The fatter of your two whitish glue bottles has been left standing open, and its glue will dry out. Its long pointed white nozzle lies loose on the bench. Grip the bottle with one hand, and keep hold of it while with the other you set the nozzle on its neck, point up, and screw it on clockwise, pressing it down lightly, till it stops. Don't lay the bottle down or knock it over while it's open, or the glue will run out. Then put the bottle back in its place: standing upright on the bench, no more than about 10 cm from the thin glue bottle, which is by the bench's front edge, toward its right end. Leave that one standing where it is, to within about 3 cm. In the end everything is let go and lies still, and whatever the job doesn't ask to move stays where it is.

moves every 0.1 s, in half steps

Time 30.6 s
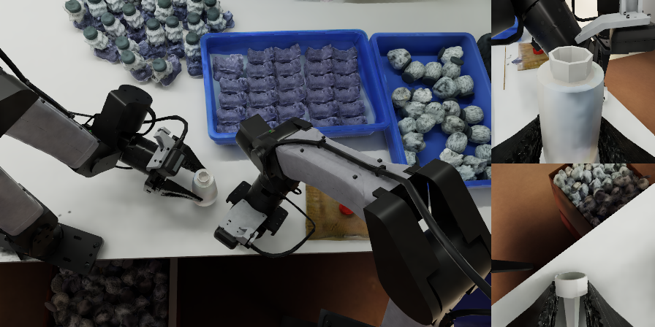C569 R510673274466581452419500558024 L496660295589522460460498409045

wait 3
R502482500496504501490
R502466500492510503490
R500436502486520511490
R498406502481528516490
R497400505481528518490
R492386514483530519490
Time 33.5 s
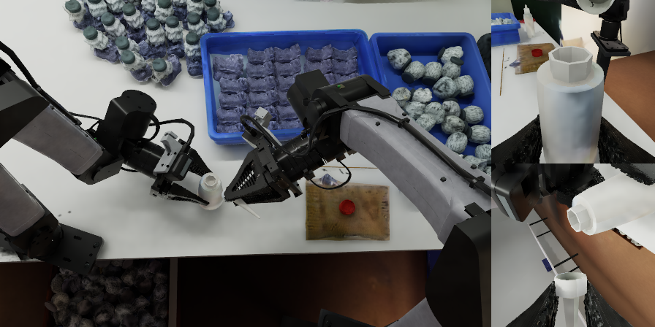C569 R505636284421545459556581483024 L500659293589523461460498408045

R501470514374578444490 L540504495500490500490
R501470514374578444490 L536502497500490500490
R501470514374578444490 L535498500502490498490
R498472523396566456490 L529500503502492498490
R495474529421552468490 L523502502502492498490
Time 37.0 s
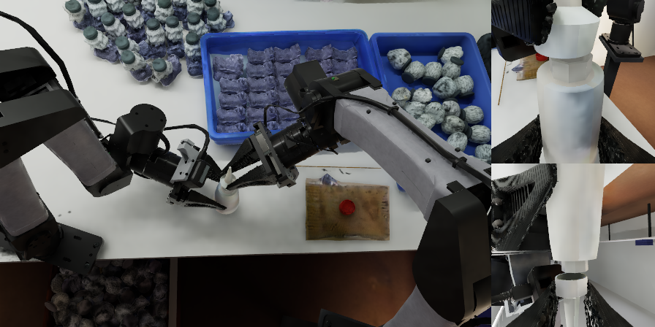C569 R503639292418544463539496408024 L507660292591522466465499406045

R503524493
R502522491
R503520493
R505520493495500495490
R505520493495500495490
R505520493495500495490
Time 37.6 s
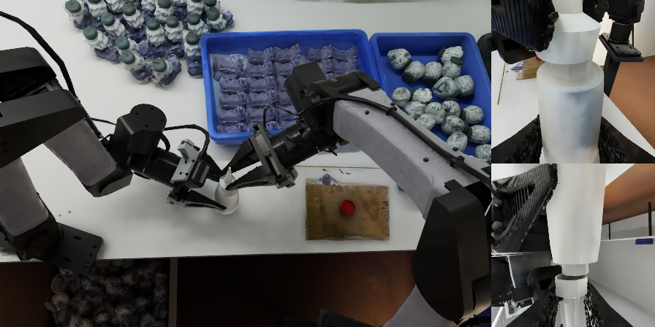C569 R503640292418543463539495408024 L507660292591523466465498406045

R505520493
R503516495
R502510500 L502496502
L502496502
L502496502
L502496502
L502496502
L502496502
L502496502
L502496502
L502496502
L502496502
L502496502
L502496502
L502496502
L502496502
L502496502
L502496500
L502496500
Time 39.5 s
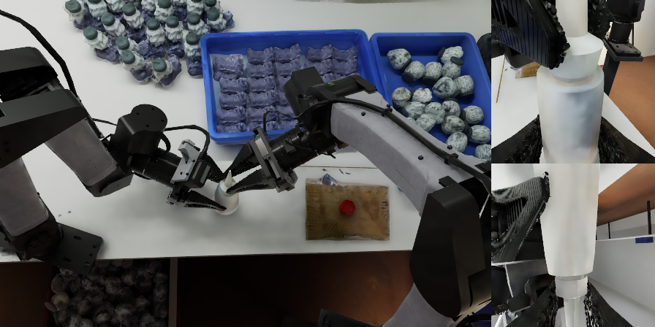C569 R503642291418543462539493408024 L507661291591523466465497406045

L500496500
R500498500502500500521 L500496500
R500498500502500500521 L502496500
R500498500500500500518 L500496500
R496490499499500506500 L495508497497500505490
R494488499499500508500 L491516496494498509490
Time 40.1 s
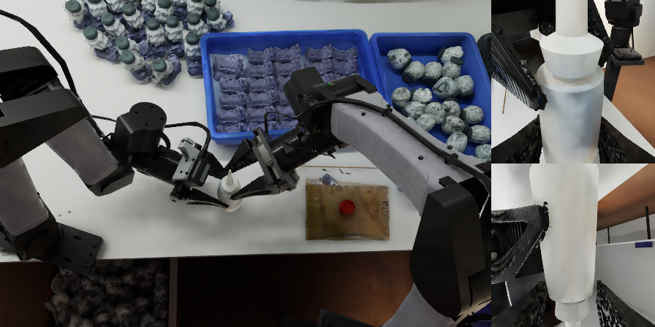C569 R504644291420547462539493408043 L508658292592520466464503407045

R494488499499500508500 L491516496494498509490
R495488497500500502506 L493516495494498509490
R499488496499500496506 L493514497494498509490
R504488497505500483500 L493512497495498507490
R508490501511500472500 L496508499
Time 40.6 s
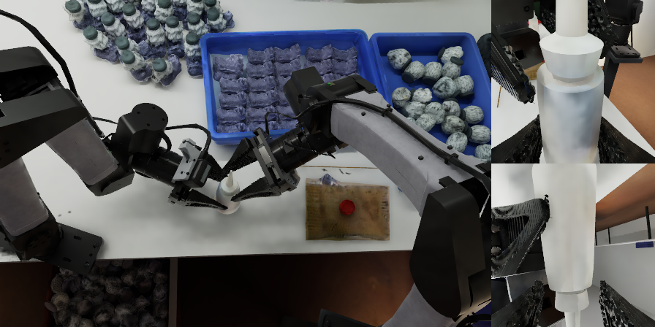C569 R505644291421549462538491408049 L507660291591522465464498407045

R509484502517498460500
R506478501522496455500
R508478499524496451500
R513482495523496447500 L501496504
R517486495522498445500 L501498504
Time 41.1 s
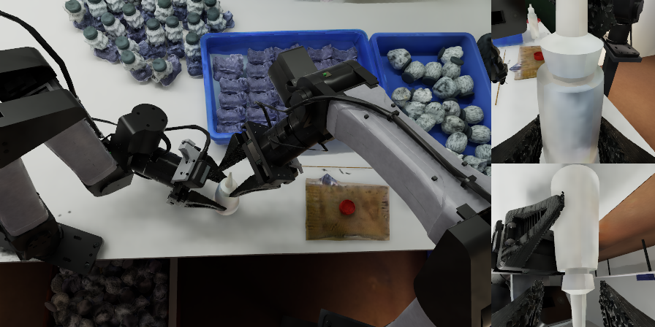C569 R504642293437571469540495408049 L507660291591522465464498407045

R522488496522498445500
R524488498522498445495
R526486499524500445495
R526486499524500445494
R528488499524500445500
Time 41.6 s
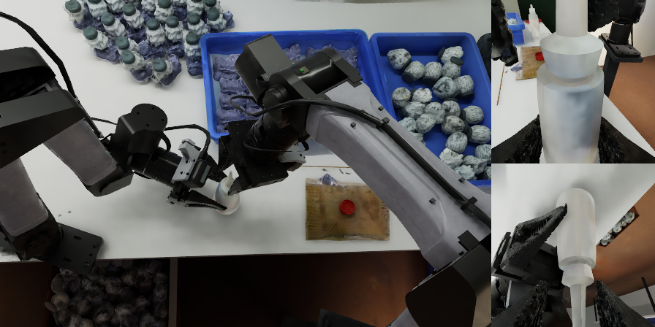C569 R504640293461590479542497409042 L507660291591523465465498406045

R529488501524500445495
R529492503526500442500
R529498503524498443495
R529506505522500443500
R523512506517500450494
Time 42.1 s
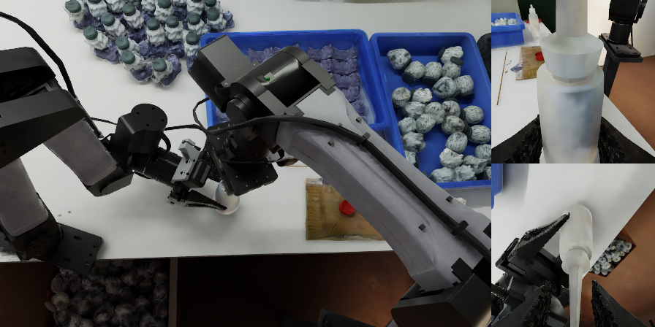C569 R504637292485599493544501410035 L507660291591523465465498406045

R519510505515498459495
R515506505511498470500
R513504504508498476500
R513504504507452482500
R513508504507406484500
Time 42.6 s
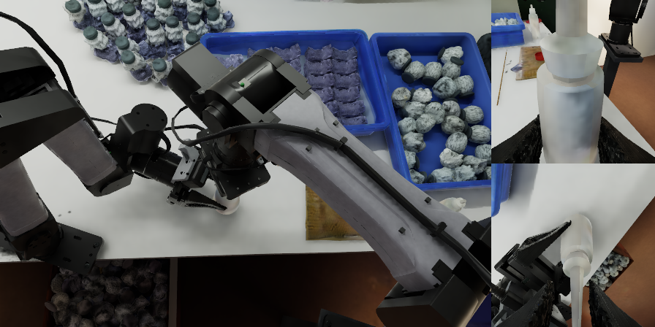C569 R503637292494600498552501415031 L507660291591523465465498406045

R513508504506366487500
R513508504508344486500
R511508502508334488500
R511506504508330488500
R511506502506326489500
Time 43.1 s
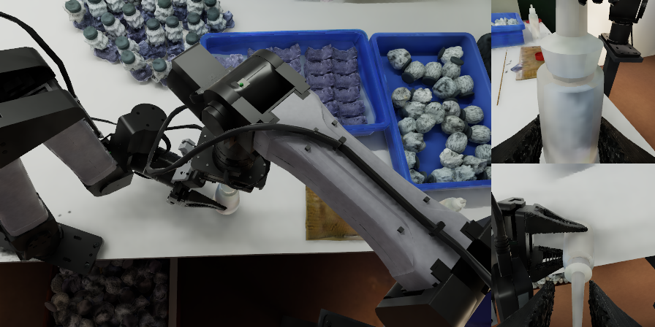C569 R504637292495600498599505486031 L507660291591523465465498406045

R511506502506324489500
R509506504508324488500
R507506505508324490500
R507506505508324490500
R507506505506322491500
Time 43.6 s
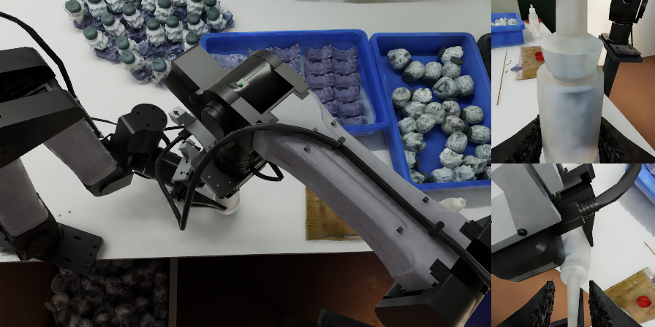C569 R504637292496600497564505577031 L507660291591523465465498406045

R507506505506322491500
R505506505507322493500
R505506505507324493500
R505506503507324493500
R505506503507324493500
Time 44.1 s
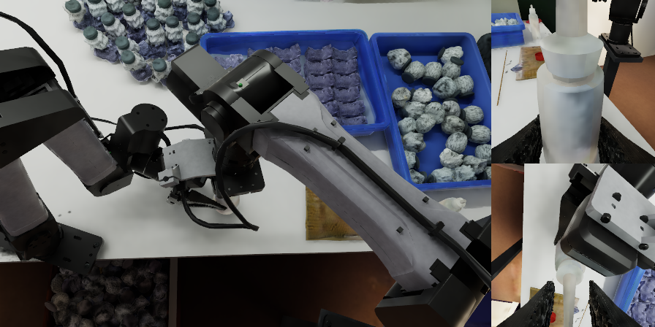C569 R504637292496600498468501595031 L507660292591522465465498406045

R505506503507324493500
R505506503504370491500
R505506503502416491500
R505506503502454491500
R504506501502474491500
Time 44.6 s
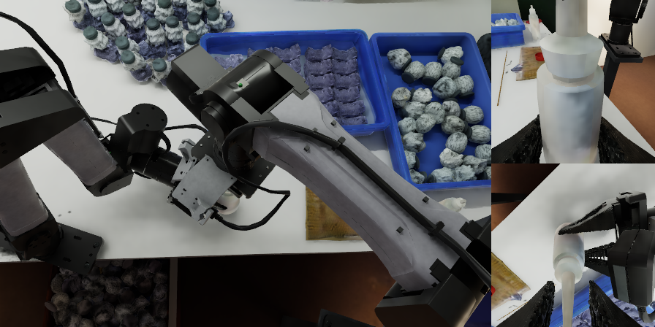C569 R504637292497600498419499559031 L507660292591522465465498406045

R504506501502484491500
R504506501502488491500
R502506502501492494500
R502504502499496494500
hold
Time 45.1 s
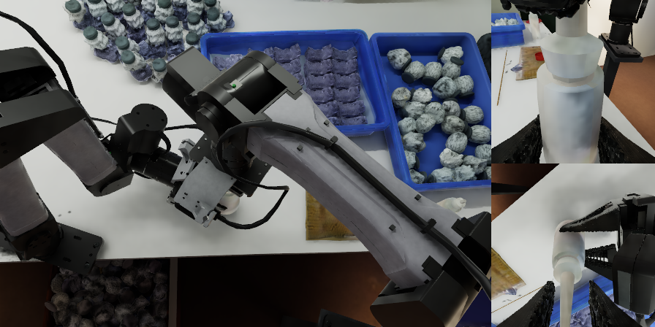C569 R504638293500600499416500554031 L507660292591522465465498406045

R504498497
R503498495
hold
hold
hold
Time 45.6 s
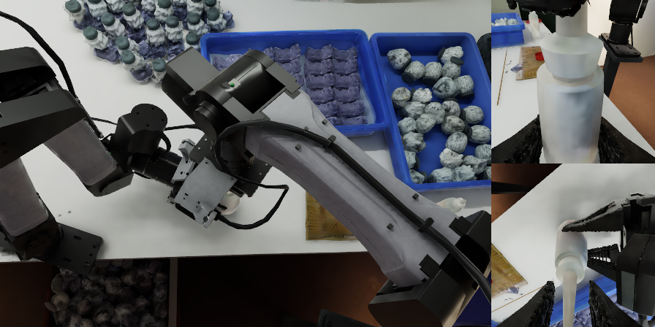C569 R505638292501600498415502553031 L507660292591522465465498406045

hold
hold
R500498498500502502485
R501498496500502502485
R502498498500502502476
R502500498502502500483
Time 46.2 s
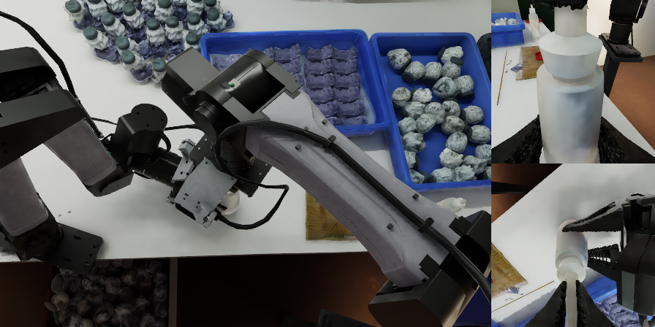C569 R505638292501600498415502553009 L507660292591523465465498406045

R502500498502502500491
R504500497502502500491
R502500498500502502491
R504508497500506502491
R502512500500510502491
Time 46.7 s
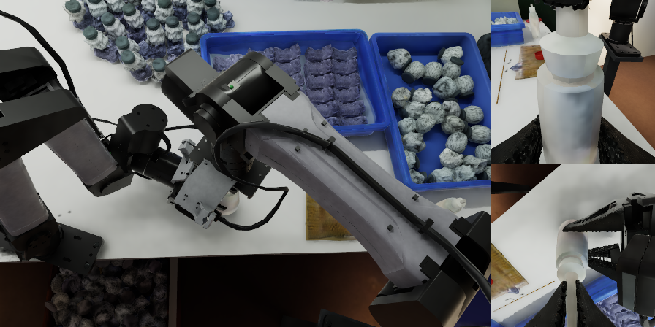C569 R505639292501600499416502554009 L507660291591523465465497406045

R502518500500514502491
R502518500500514500491 L500494500
R502522500500522500491 L502492500
R502524500498530500491 L502490500503502495490
R502526500498532498491 L502488500505502495490
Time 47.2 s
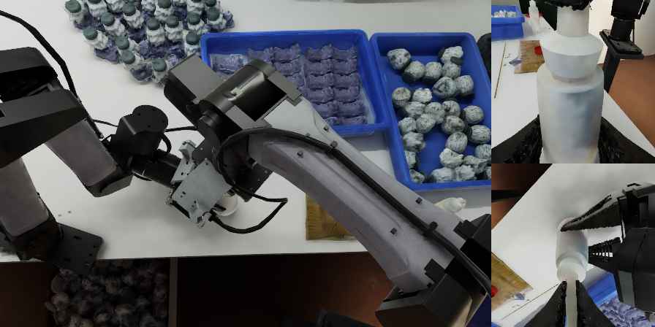C569 R505640292500600500423500564009 L506662291591525466466496406045

R502524500498568498491 L504486501505502493490
R502522498498604498491 L504484499505502493490
R502520498496632499491 L504484499505502493490
R502518498496648499491 L504484499503502493490
R502516498496654499491 L504486499503502493490
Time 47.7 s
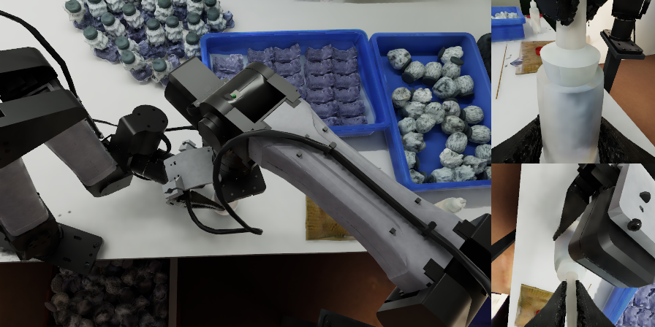C569 R505641292500600500477500597009 L507662292591525466466497406045

R500516500498658498491 L502488500503502495490
R500516500498660498491 L502488500
R500516500498662500491 L502490498
R500518500496662501491 L502490500
R498518502496664501491 L502490500
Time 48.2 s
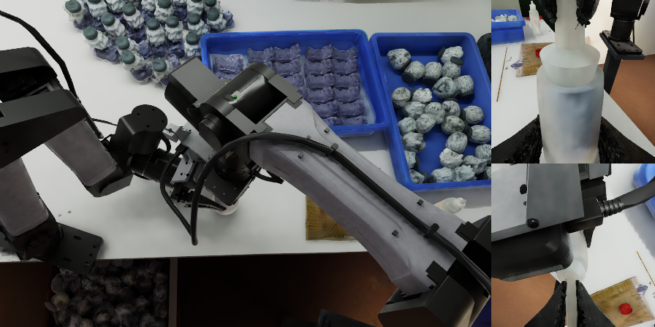C569 R505640291499600500565501576009 L507661292591524466466498406045

R498520502496666499491 L502492500
R501522504496668499491 L502496500
R501522506498672498491 L503496504
R501522508498676498491 L503496506
R502522510498676498491 L503496506
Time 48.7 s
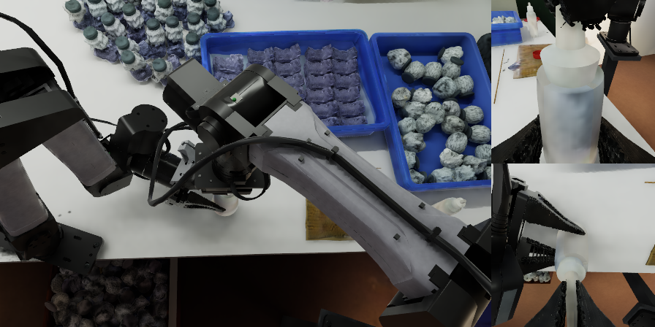C569 R504640290499600500600501495009 L506660291591523465464498407045

R504524509497678496491 L503498506
R504524509497678496491 L503498506
R504524509497678496491 L503498506
R504524509497634496491 L503498506
R506524509497588496491 L503498508
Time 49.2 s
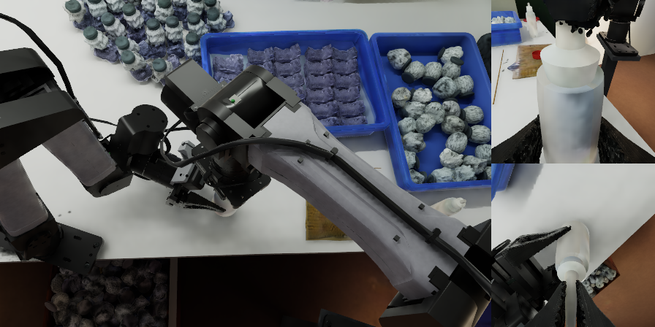C569 R504640290498600500560501420009 L507660291591523464464498407045

R508524509497552496491 L503498506
R508524509497534494491 L503498506
R508524509497524494491 L503500506
R508526509497518494491 L501500506
R508526509497516494491 L501500506
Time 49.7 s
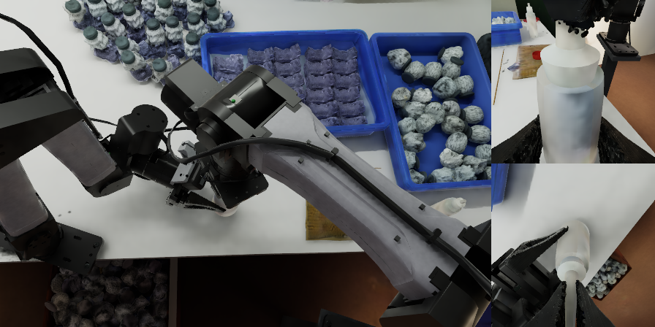C569 R504640290498600500550501413009 L507660291591523464464498407045

R508526509497516494491 L503500504
R505512507497516494514 L503500504
R505498505497514494513 L503500504
R505492505497512496514
R505488505498508498505 L493522495490500510490
R505468507505506505508 L490532490486502515490
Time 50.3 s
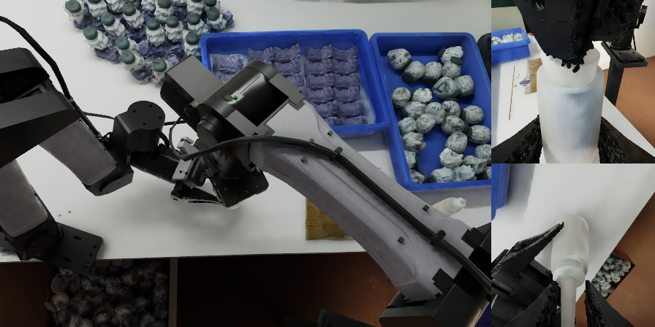C569 R504638291499600501545501411026 L509656293593519467465507406045

R503440508513504514505 L488534488486502515490
R501438508515504516500 L488534488486502515490
R512416498523502524505 L488534490486502515490
R521404490530500529505 L488532490486502515490
R521418490527500527500 L490528490488502512490
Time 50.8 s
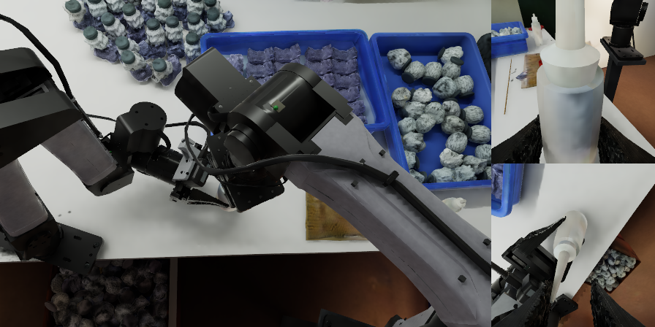C569 R507627288489599509544513411034 L508658292592521466465503406045

R529438482529496527500 L497518492491500508490
R538460473527494524500 L503512495495498505490
R546468465529492525500 L508504497
R528462485529492523500 L508498499
R524458487531492525508 L522496498502496500490
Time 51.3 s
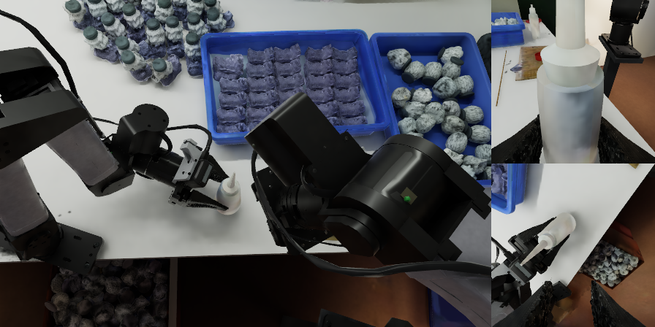C569 R518620277478595520543528414036 L508660291591523465465497406045

R526462485531490525508 L533494500504494499490
R540466472533490524500 L543490502504492499490
R526462485531490523500 L538486509506490497490
R519462490529492523500 L557484510505484495490
R515468493528492519500 L577482508505480495490
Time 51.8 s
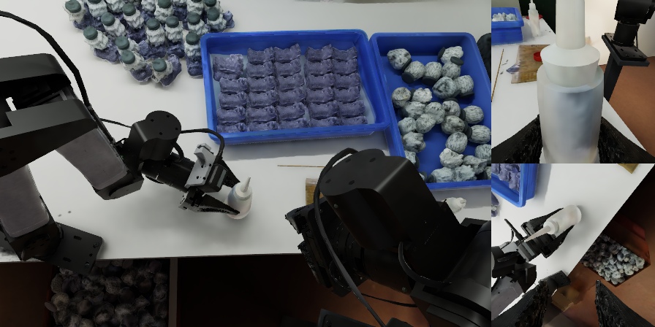C569 R527616269467589531542543420042 L514661289591525467467495406045

R510478498523492516500 L575480509507482495490
R501476508519494515500 L582470515508476490490
R489478518516496511500 L587468521508470490490
R484484523512496508500 L590472516506470491490
R482486522512496508500 L596468515506466491490
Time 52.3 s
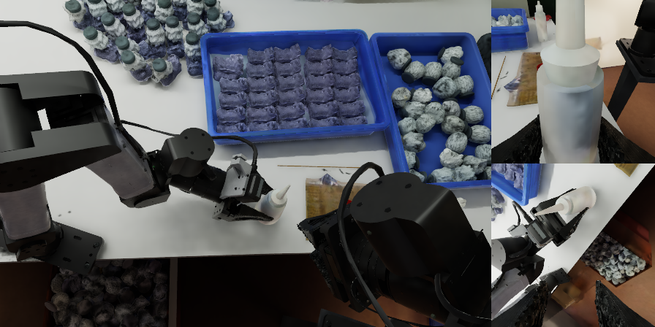C569 R530615267464587534542547423042 L529660287593526475475496403045

R482484522512496508500 L597470519506462491490
R482484522512496508500 L597472519505462493490
R485486519510498508500 L597478521503460493490
R489490516507498507500 L596480523503456495490
R492494510505498505500 L593484521503456495490
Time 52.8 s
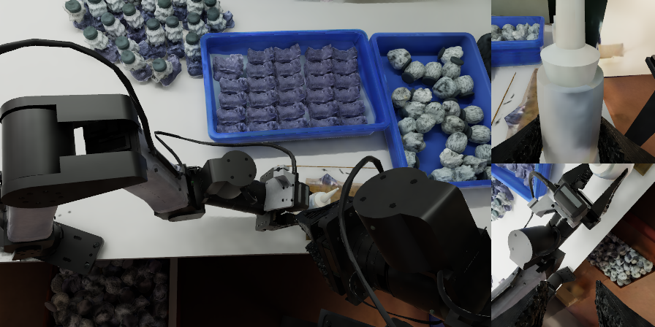C569 R528613269461584537542552425042 L547658286596526492492499400045

R495496505 L593482517503456495490
L593482519503454493490
L589484520503454493490
L589484520503454493490
L589484518503454493490
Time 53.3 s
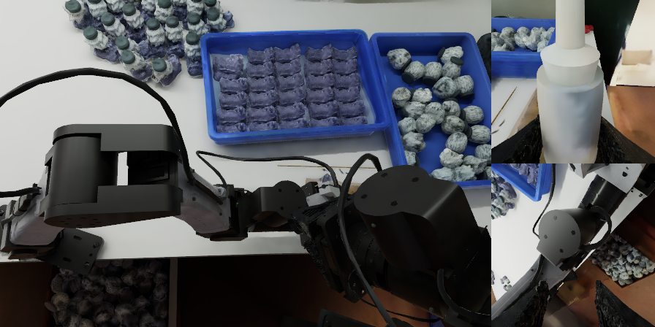C569 R527613270460584538542553426042 L565659285596526511511500401045

L583482517503456493490
L582486515503456493490
L582492513501456496490
L564494515501460496490
L561502513501462496490
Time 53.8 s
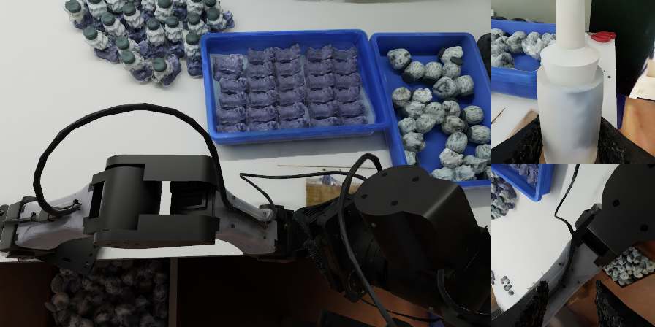C569 R527613270460584538542553426042 L582660285592526529530501405045

L559508513501462496490
L549504513503468495490
L540508507503472495490
L534506506503474495490
L536502506503476493490
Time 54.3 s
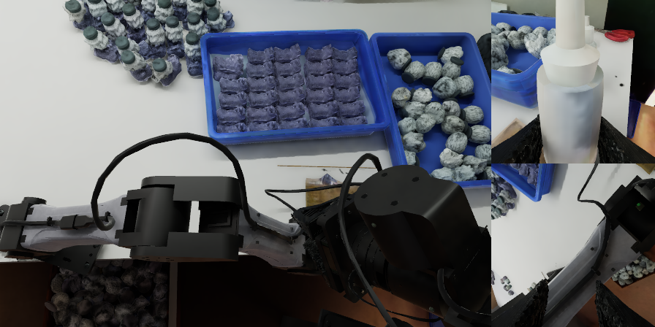C569 R527613270460584538542553426042 L592665285587526541542502409045

L527504503501480494490
L519504503501482494490
L515500503502484491490
L511502502503486493490
L506508501501490496490
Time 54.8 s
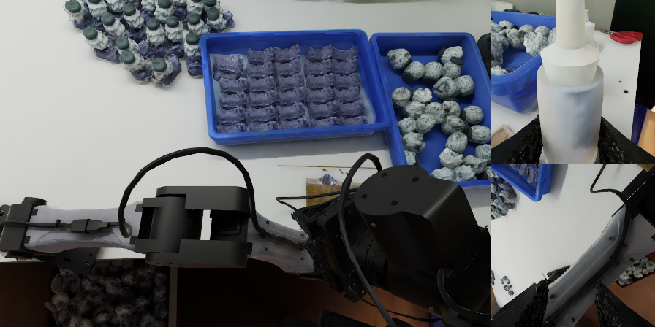C569 R527613270460584538542553426042 L596667286585525546547502412045

L504514499501490496490
L502518500502492498490
L500520500502492498490
L496524499502494500490
L496522499502494500490
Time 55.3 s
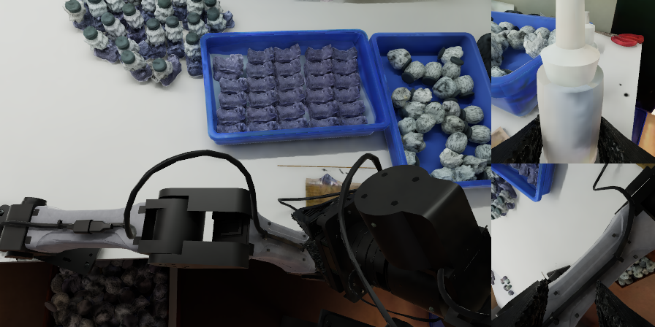C569 R527613270460584538542553426042 L597667286585524547548501412045

L496522499502494500490
L496524499502494502490
L496522499502494502490
L496524499502494502490
L494522499502494502490
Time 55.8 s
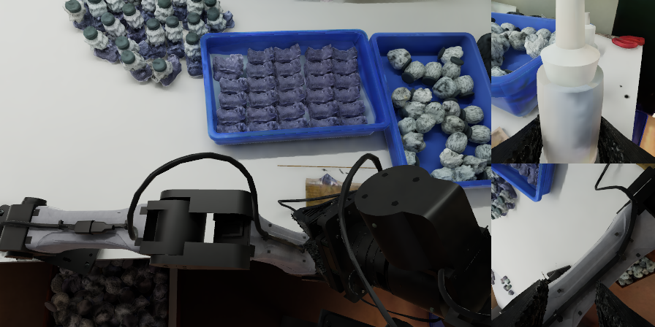C569 R527613270460584538542553426042 L598667286585522548549500413045

L494522499
L494520499
L494520499501498506490
L494520499501500508490
L496520499501500506490
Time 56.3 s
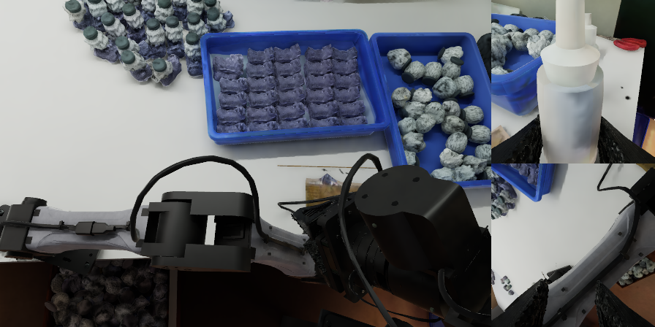C569 R527613270460584538542553426042 L597667286584521550551500414045

L496512499501500506490
L498506500501500506490
L498506500501500506522
L498506500501500506522
L498506500501500506519
L502480500
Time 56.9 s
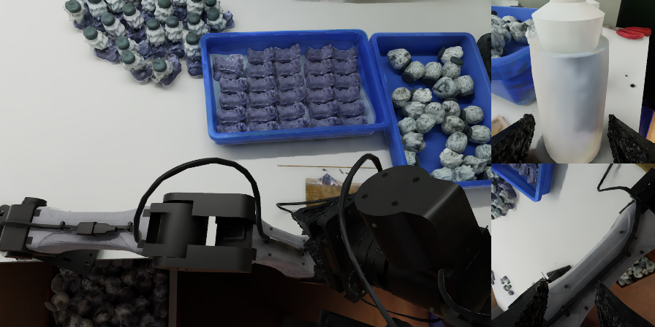C569 R527613269460584538542553426042 L597671286583524550551503414065

L504476499
L504476499
L495470495
L486464488
L465444478499504496500
L447422465499508496500
L447402465499512492500
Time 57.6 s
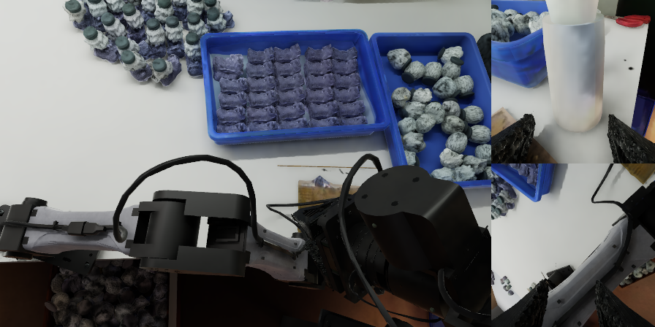C569 R528613269460584537542553426042 L589672283582530549549507413065

L460380469497514484500
L489374482496512476500
L508380490495508472500
L519394490497508472500
L515410493498506476500
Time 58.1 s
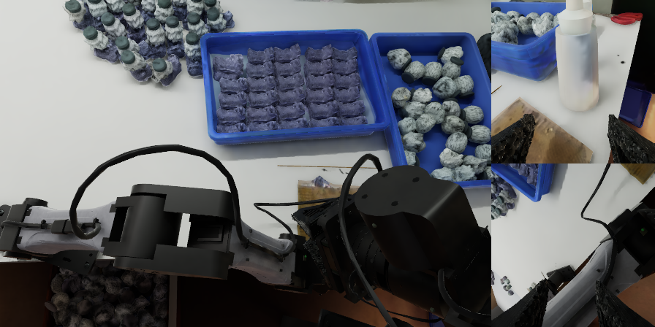C569 R528613269460584537542553426042 L584668281583532547547508412065

L515410493498506476500
L515410493498506476500
L515414495498506476500
L513428495498504480500
L508456499499502486500
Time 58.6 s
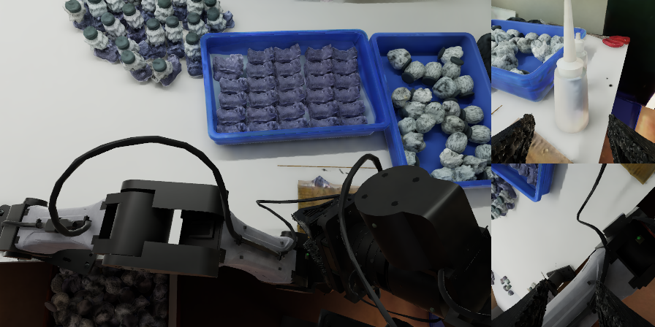C569 R528613269460584537542553426042 L586657279586524544545502411065

L502488502
L500508502
L498512502
L498514502
L498514502
L498514502
L498512500
L498512500
L500510500
L500510502
L500510500
L500510500
L500510500
L500510500
L500510500
L500508500
L500508500
L500508500
L500508500
L500508502
L500508500
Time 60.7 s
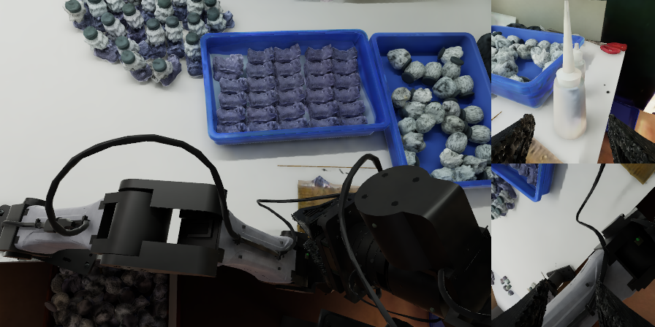C569 R528613269460584537542553426042 L586655279587522544545501411065

L500506500
hold
hold
hold
hold
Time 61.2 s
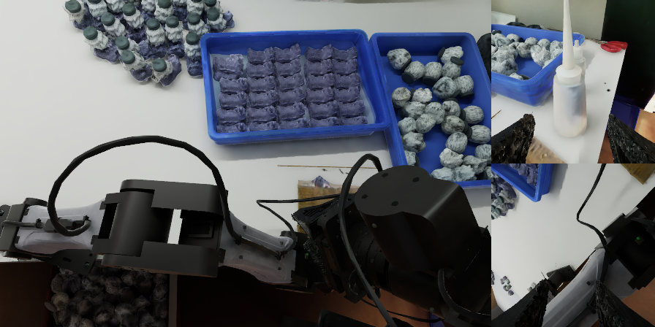C569 R528613269460584537542553426042 L586656279587523544545502411065

done
